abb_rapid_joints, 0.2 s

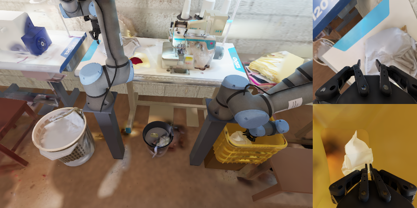R joints -165 -164 -138 28 113 -165, 46 -626 466, 36 18 -91, 93 -7 36, 9. L joints -61 -100 -116 -55 90 -24, 493 468 863, 0 0 -100, 79 -61 0, 52. Camera -619 -2 1512, 65 3 -76, 7 -100 3
T_ROB_R: MoveAbsJ [-164.8,-164.4,-138.2,27.5,113.1,-164.8], vmax, fine, tool0;
T_ROB_R: g_MoveTo 8.7;
T_ROB_L: MoveAbsJ [-61.3,-99.5,-115.7,-54.9,90.3,-24.5], vmax, fine, tool0;
T_ROB_L: g_MoveTo 52.1;

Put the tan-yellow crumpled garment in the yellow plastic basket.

T_ROB_R: MoveAbsJ [-165.5,-169.3,-135.3,28.6,114.0,-166.2], vmax, fine, tool0;
T_ROB_R: g_MoveTo 0.0;
